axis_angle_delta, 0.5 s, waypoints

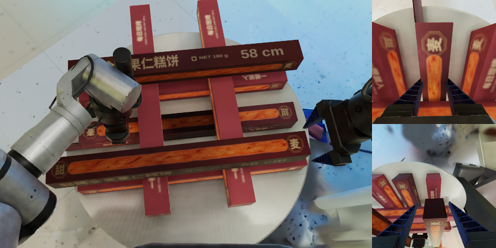R 383 -321 154, -2 24 -97, -99 -12 0, 81. L 453 153 43, -1 11 -99, 99 12 0, 52. Camera 146 -4 901, 36 -2 -93, -1 -100 2

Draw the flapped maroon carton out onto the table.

right position: 0.1 -0.4 -1.3; rotation: -0.22 -0.88 0.43 0.1; gripper: 8.2
left position: 0.0 0.0 0.0; rotation: 0.77 0.21 -0.61 0.1; gripper: 4.7
